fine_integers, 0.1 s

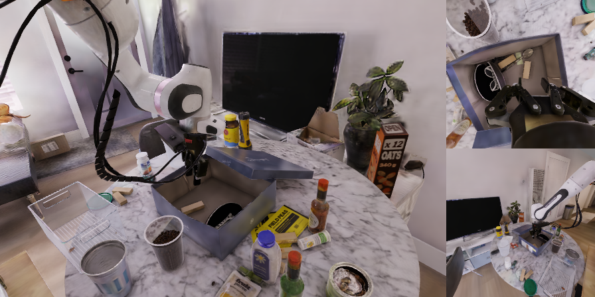R 573 89 133, -15 8 -99, 32 95 3, 55. Camera 160 -420 578, 66 59 -47, 64 -77 -7
57326,8917,13292,-4760,-29456,-811,5533

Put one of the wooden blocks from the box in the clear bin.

57461,9079,10004,-6216,-29050,-558,5578
